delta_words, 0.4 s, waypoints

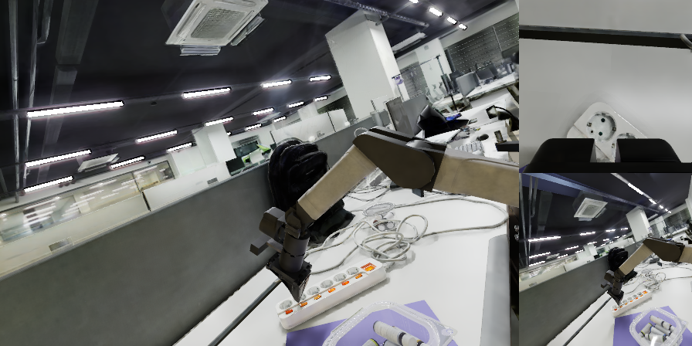R -43 371 664, -47 79 39, 65 0 76, 0. Camera 429, -2 5 100, 93 38 0

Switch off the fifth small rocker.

R right 9 down 38 near 9 tipnear 3 tipright 3
